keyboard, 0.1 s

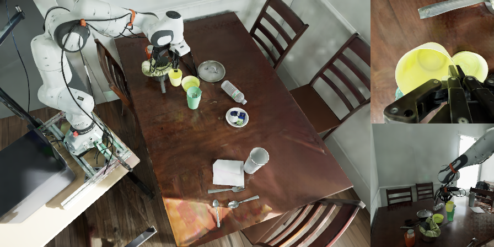R -46 1060 901, 1 100 -8, 7 8 99, 4. Camera 1296, 1 89 46, 100 -1 0

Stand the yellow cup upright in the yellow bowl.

> d7 f4 w10 q2 x4
